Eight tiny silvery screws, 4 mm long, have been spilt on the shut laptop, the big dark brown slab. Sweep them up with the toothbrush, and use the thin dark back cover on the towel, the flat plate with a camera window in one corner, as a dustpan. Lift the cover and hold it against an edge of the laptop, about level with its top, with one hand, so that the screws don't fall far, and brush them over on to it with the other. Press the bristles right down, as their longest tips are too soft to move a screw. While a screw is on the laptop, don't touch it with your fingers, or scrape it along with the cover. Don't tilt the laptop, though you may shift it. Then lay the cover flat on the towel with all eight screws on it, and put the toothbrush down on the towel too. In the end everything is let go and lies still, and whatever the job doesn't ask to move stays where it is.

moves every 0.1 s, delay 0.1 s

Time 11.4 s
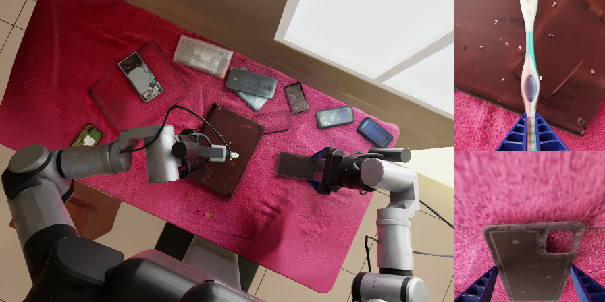C587 R562767248464593507479499402073e586682181 L479754263523597504492506401009e402683247

R468495465501503500490
R464496460500502501490e502511454
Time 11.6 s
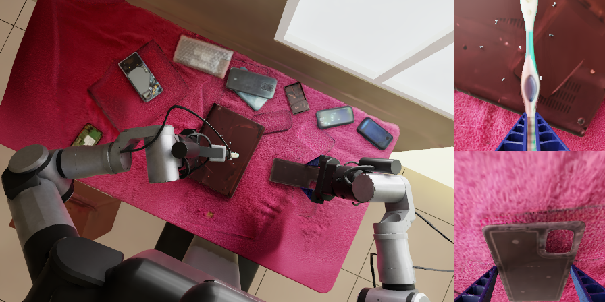C587 R554766238464593508475499403073e587684170 L479754263523597504492506401009e402683247

R464496460500502501490e498510457
R464495461500503501490
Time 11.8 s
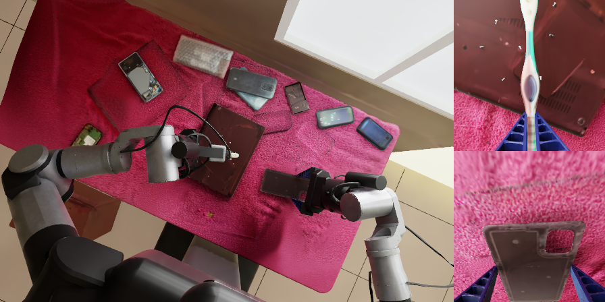C587 R548766232464593508474498404073e587685164 L479754263523597504492506401009e402683247

R466495462501503500490
R464495461501503500490
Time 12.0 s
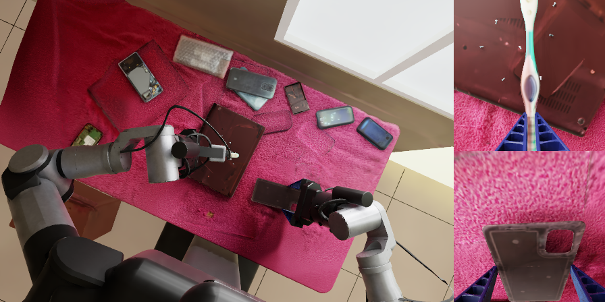C587 R542765225465593510471499404073e587686156 L479754263523597504492506401009e402683247

R463496460500503501490
R462496468500503501490
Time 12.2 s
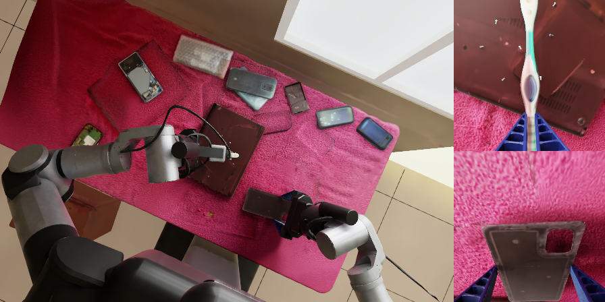C587 R533765215466593511467499406073e585687147 L479754263523597504492506401009e402683247

R462496475499503501490e482512478
R458496486499503501490e476518488
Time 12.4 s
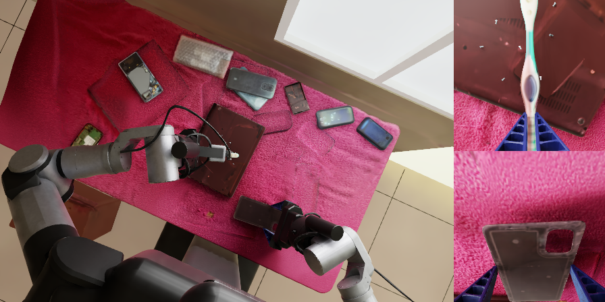C587 R527764211466593511465498406073e582689144 L479754263523597504492506401009e402683247

R458496494500504501490
R456496504500504501490
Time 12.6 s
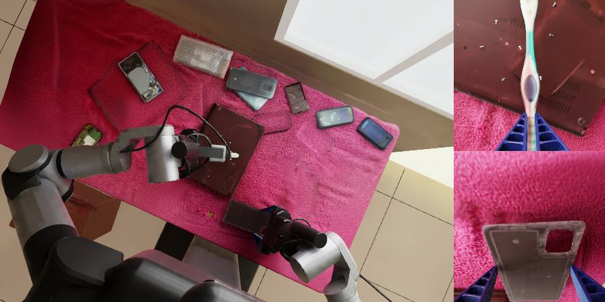C587 R519764210467593512462498408073e576693144 L479754263523597504492506401009e402683247

R455497511499504501490
R459496516500503501490
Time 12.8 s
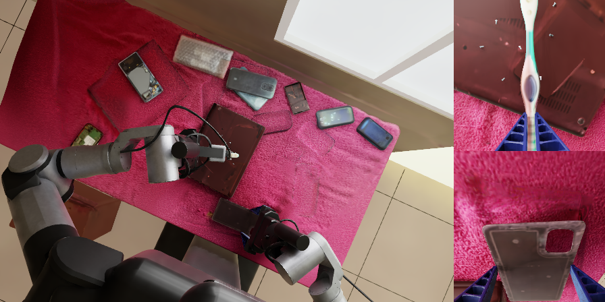C587 R510764212467593513458497409073e571698146 L479754263523597504492506401009e402683247

R466498514500503500490e468518515
R477499510e476512509
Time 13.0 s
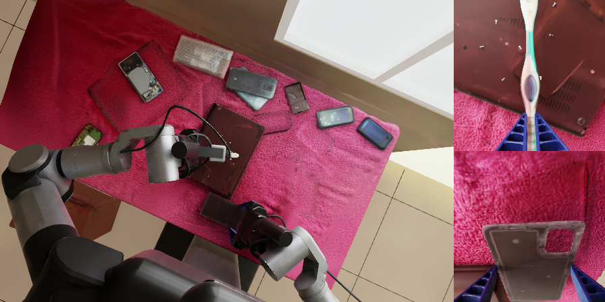C587 R503763216467594514456498410073e565701149 L479754263523597504492506401009e402683247

R485499505499502501490
R495501502
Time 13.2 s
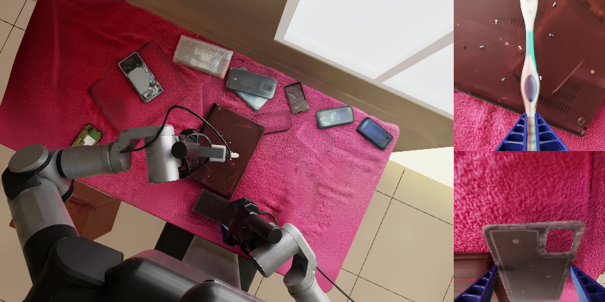C587 R499763217467593514455497411073e561703151 L479754263523597504492506401009e402683247

R498500501
hold
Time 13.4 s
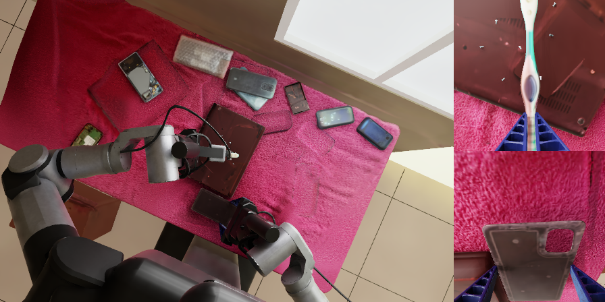C587 R499763217467593513455497411073e561703151 L479754263523597504492506401009e402683247

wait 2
R501499503 L499503503500494500492
R502498505 L499506506500488500492
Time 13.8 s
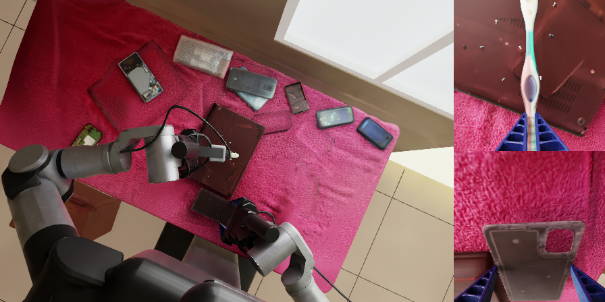C587 R499763217467593513455497411073e561703152 L479754263523597505495507400009e402684246

R503498507 L498512510500481500492
R504499508499500501490 L497515513499476501492
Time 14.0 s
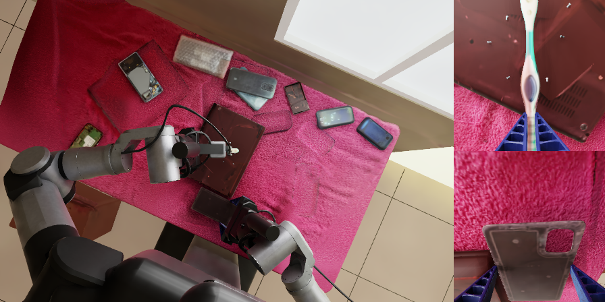C587 R499763218467593513455497411073e561703153 L479756266523597509509507401009e403686245

R503500506 L497513508499483501492
R503500505 L499509505500491500492
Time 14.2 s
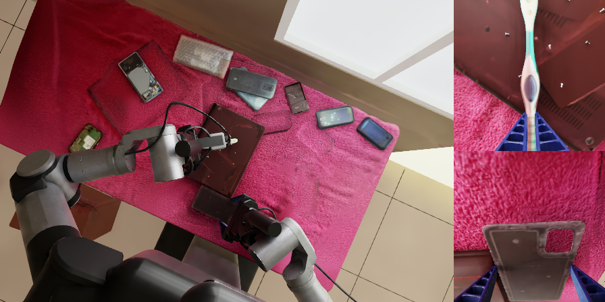C587 R500763220466593512455495411073e561703154 L478759268520597511524506403009e404688243

R501499502 L499505502500496500492
R501499502
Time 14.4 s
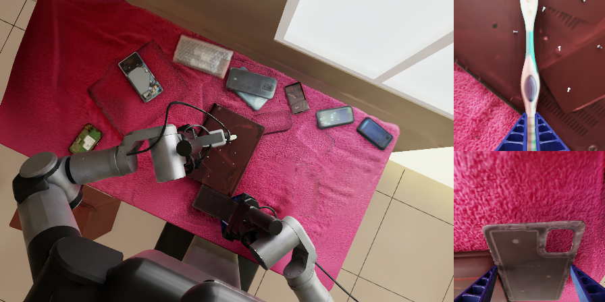C587 R500763220466593512455495411073e561703154 L478760268520597512526506404009e405689243

hold
hold
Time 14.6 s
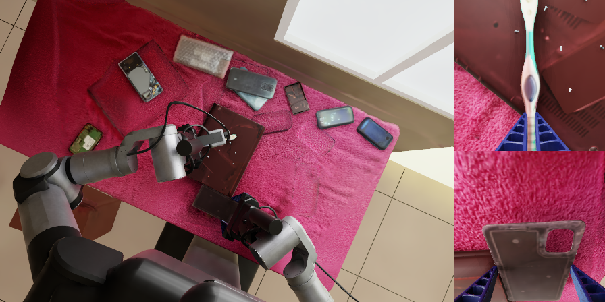C587 R500763220466593512455495411073e561703154 L478760268520597512526506404009e405689243

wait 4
L500502500
L500504500
L500505499499500501492
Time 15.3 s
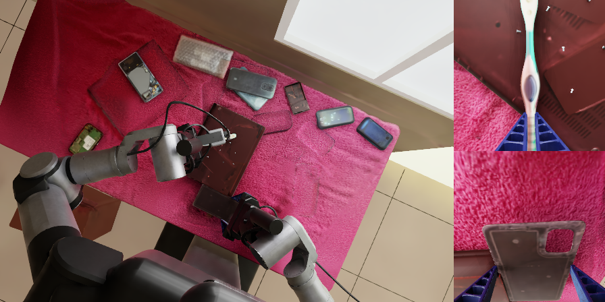C587 R500763220466593512455495411072e561703154 L478761268520597512526507404009e405689243

L500505499499500502492
L502503495499506502492
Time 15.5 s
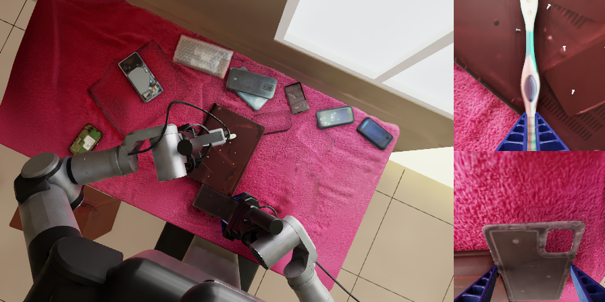C587 R500763220466593512455495411072e561703154 L478762268519598512527506404009e405689243

L503501492499513502492
L503500490499514502492
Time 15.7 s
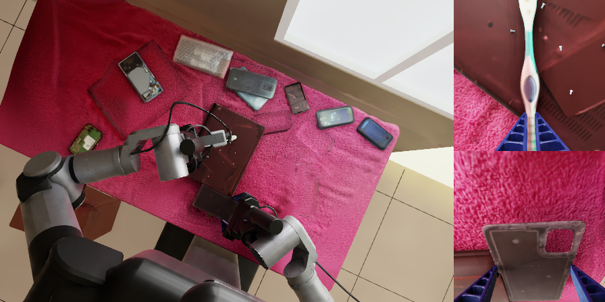C587 R500763220466593512455495411072e561703154 L479762266518598509515506401009e406689244

L502500491500514501492
L501500490500514501492
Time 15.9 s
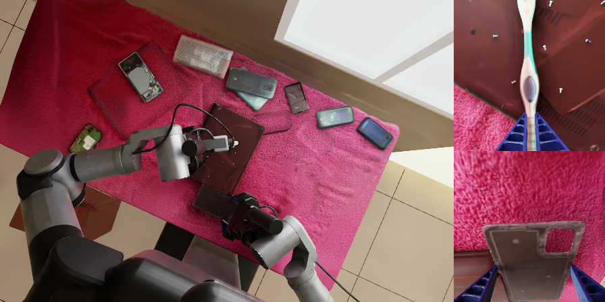C587 R500763220466593512455495411072e561703154 L479762265519598507507506400009e406688245

L501500490500514501492
L501499490500514501492
